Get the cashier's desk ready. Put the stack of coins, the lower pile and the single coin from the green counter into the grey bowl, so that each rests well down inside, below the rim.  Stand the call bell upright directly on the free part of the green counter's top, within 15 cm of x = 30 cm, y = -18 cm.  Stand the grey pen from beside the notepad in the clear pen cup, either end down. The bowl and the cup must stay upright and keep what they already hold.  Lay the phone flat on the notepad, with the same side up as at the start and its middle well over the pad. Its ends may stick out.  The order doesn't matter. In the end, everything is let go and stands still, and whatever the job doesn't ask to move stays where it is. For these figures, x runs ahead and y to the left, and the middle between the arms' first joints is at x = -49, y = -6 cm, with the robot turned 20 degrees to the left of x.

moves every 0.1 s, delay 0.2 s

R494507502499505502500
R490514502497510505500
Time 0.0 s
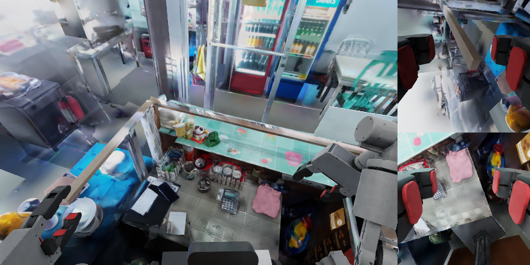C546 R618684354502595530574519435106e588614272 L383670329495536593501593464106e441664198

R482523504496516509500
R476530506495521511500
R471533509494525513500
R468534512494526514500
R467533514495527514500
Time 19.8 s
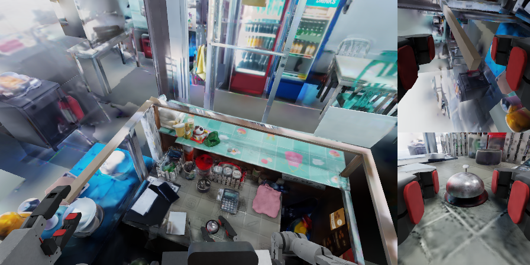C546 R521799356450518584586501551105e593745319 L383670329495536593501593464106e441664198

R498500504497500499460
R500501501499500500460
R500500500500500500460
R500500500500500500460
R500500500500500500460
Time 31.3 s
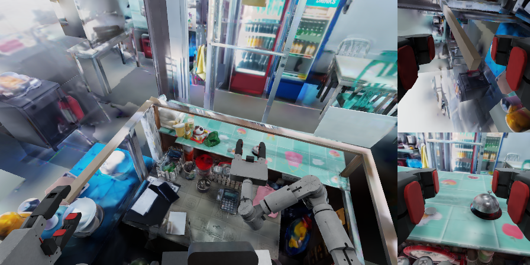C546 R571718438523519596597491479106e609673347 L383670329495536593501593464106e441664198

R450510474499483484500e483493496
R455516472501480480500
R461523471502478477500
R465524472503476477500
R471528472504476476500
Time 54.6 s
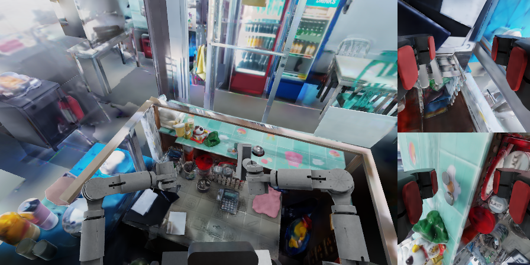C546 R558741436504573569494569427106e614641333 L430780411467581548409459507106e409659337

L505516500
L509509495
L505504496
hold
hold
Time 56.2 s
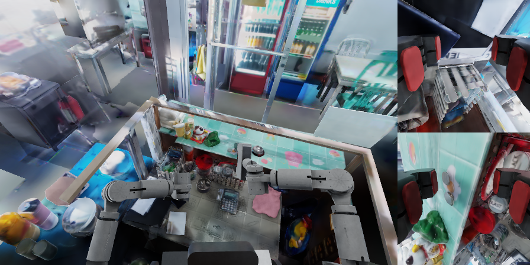C546 R558741436504573569494569427106e614641333 L445790404465580548410457506104e425666338

L509484494500494497500
L507486498499488494500
L510495497497482491500e502509502
L512502497496478489500
L512504496496477488500
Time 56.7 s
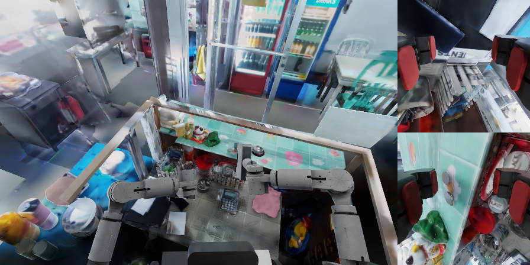C546 R558741436504573569494569427106e614641333 L453784400465584541407465493106e430666337

L513505495496477487500
L514505496496476487500
L513504497496475487500
L513504497496476487500
L514505495495476488500
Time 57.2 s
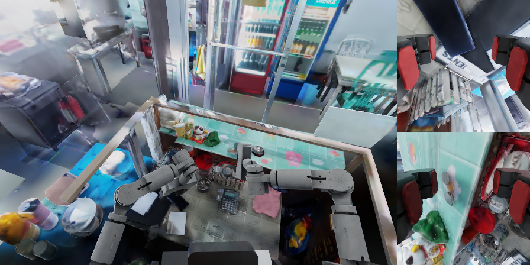C546 R558741436504573569494569427106e614641333 L459786398472593522411483458106e433672338

L514504496495476488500
L515505495496477487500
L513505496496477488500
L512504497496478489500
L510503497497483492500
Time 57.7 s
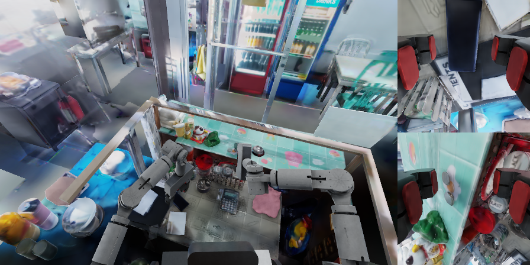C546 R558741436504573569494569427106e614641333 L468789396489599506435497424106e434679339

L507502499498488494500
L503501499499494497500e491498502
hold
hold
hold
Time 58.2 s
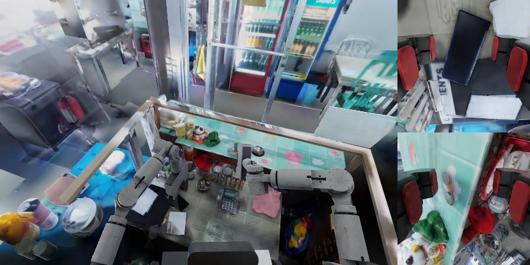C546 R558741436504573569494569427106e614641333 L471790395499600500454500411106e430681340

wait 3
L499506501500505500500
L499511502500510500500
L499513502500512500500
L498515502500512500500
L499517502500507500500
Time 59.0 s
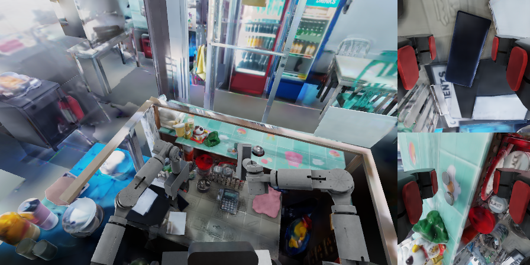C546 R558741436504573569494569427106e614641333 L471793395500600500445500416106e430682340

L499518501500503500500
L500515500
L500511500
L500506500500500500460
L500501501500500500460
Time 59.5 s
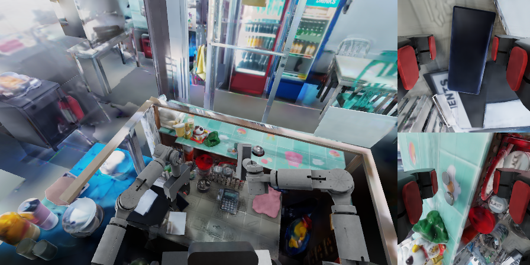C546 R558741436504573569494569427106e614641333 L471801396500600501438501422106e430687340

L498499501500500500460
L499498499500500500460
L500498501500500500460
L500500501500500500460
L501500499500500500460
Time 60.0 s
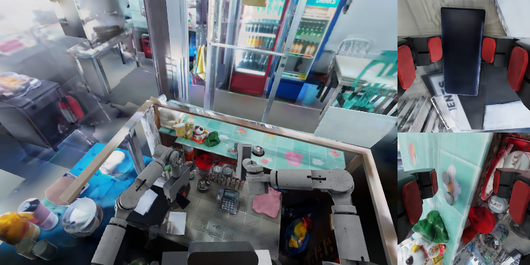C546 R558741436504573569494569427106e614641333 L470801396500600500438500422050e429687340

L500500500500500500460
L500500500500500500460
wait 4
L499488498
L498475495
L499472487
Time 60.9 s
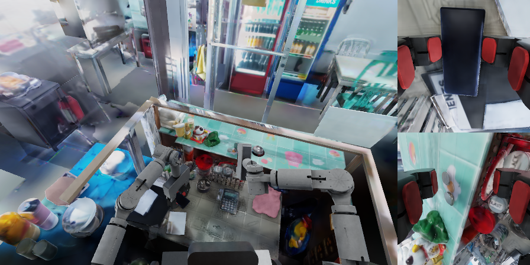C546 R558741436504573569494569427106e614641333 L470801396500600500437500422050e428686340

L498474480501501501490
L500486466501503502490
L502496456502503502490
L502499452502503502490
L503499452502504502490
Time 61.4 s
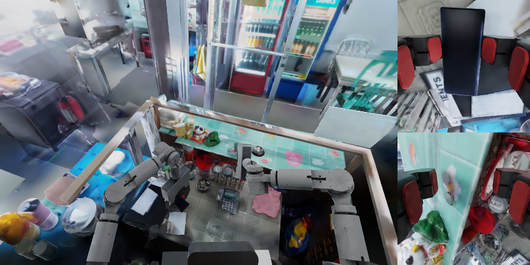C546 R558741436504573569494569427106e614641333 L470790383498600501436500423050e419675341

L503500456502503502490
L503502455502503502490
L501510470
L500519483
L500518494
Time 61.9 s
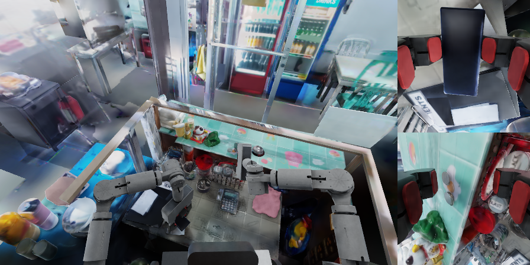C546 R558741436504573569494569427106e614641333 L472791359495600505432500427050e412668340

L500514497
L501507499500501500540
L500502500500501500540
L500500500500500500540
L500500500500500500524
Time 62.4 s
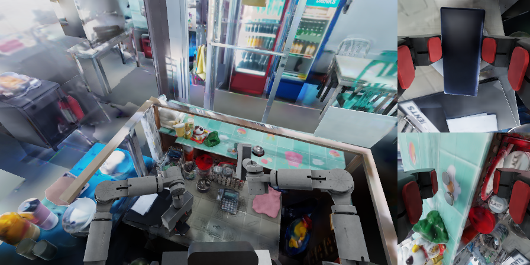C546 R558741436504573569494569427106e614641333 L472797356494600505431500427084e412671340

L500500500500500500535
L500500500500500500507
hold
hold
hold
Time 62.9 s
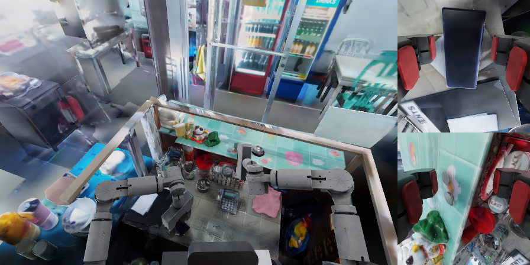C546 R558741436504573569494569427106e614641333 L472797356494600505431500427106e412669340

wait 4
L500483500
L500466500
L501455503501501501500
L502448507502502502500
L502452507502502502500
L502458506501502501500
L502477503
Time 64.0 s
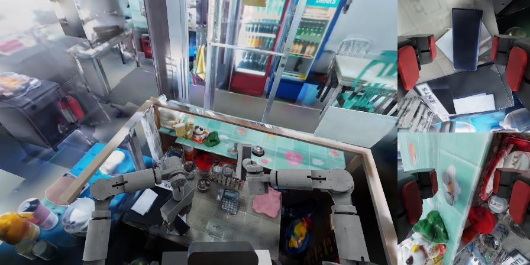C546 R558741436504573569494569427106e614641333 L473774359493599508430501429106e413661337

L500495500
hold
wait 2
L502502500500501500500e501502501
L507506500501504499500e500508504
L515510501501507496500e496517507
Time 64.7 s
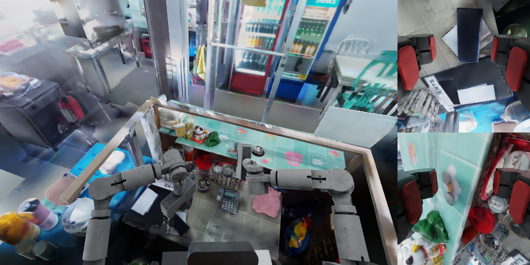C546 R558741436504573569494569427106e614641333 L474769359493599508429500430106e414657336

L523513503502509494500e493526510
L532515504503511491500e492534511
L540515505504512489500e490541511
L547510509506511486500e490547509
L552504511506509483500e488552507
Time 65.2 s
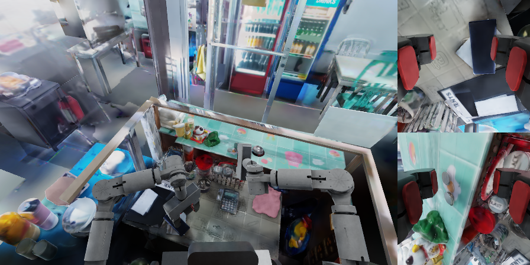C546 R558741436504573569494569427106e614641333 L486775360505599512419511442106e412670340

L552498516507507482500e488556503
L550489524509504481500e488557498
L544483529509500480500e488557494
L533479535509497481500e488555490
L522476540508494482500e489552486
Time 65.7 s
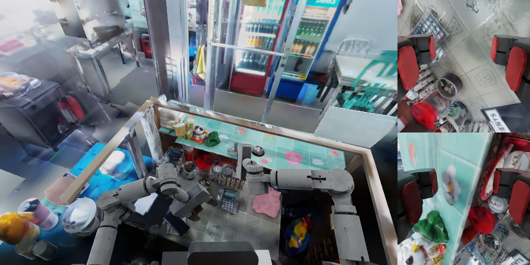C546 R558741436504573569494569427106e614641333 L515772371541587525423548458106e406699340

L509477543508492485500e491546484
L499480541507491488500e492539484
L493485535505492490500e493532485
L491490527504494493500e495523488
L493495516502496496500e498513493
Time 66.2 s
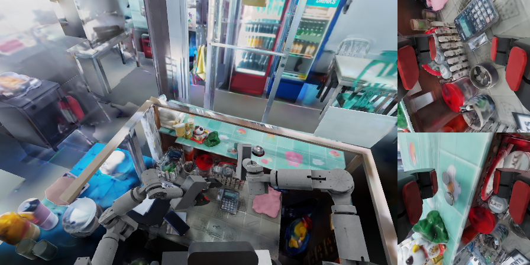C546 R558741436504573569494569427106e614641333 L520761390557571542443571458106e401720334

L497498507e500504498
hold
hold
hold
hold
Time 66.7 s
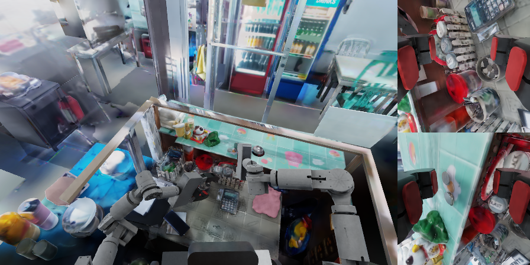C546 R558741436504573569494569427106e614641333 L518759396559566546449575457106e399728330

L507491508504501496500
L514483517507502491500
L518478523510503488500
L521474526512504486500
L522473528512504485500
L522473527511504485500
L522472527511504485500
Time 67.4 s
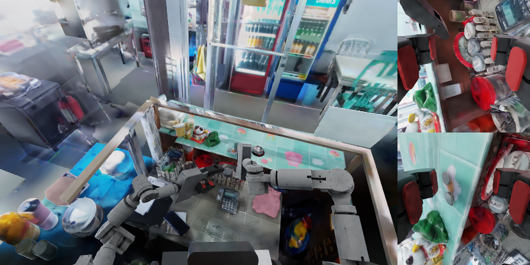C546 R558741436504573569494569427106e614641333 L528746409574542553465591477106e396736323

L522472528511503485500
L520474523510503486500
L516478521509503488500
L510486510504502493500
L502496503
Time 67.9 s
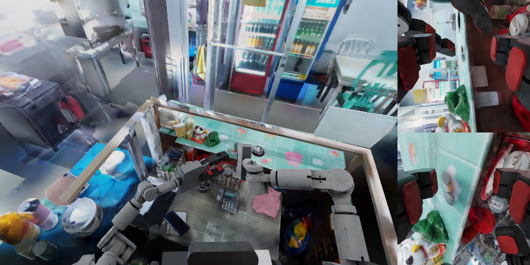C546 R558741436504573569494569427106e614641333 L537733423584512553487599499106e398743317

hold
hold
hold
R500507508496500501500
R500513516492499501500
R499513513493499501500
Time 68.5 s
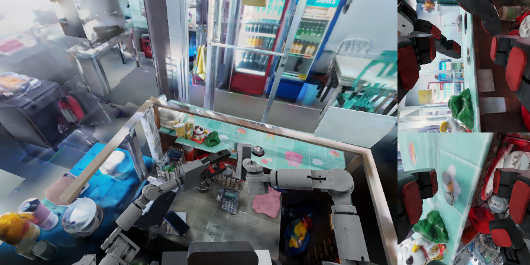C546 R558741437504573568495568427106e614641334 L539732423585510552490599498106e401745317

R500513507496500500500e488500500
R500510501500500500500e488492494
R498506497
R499505491505500500500
R499505486508500499500
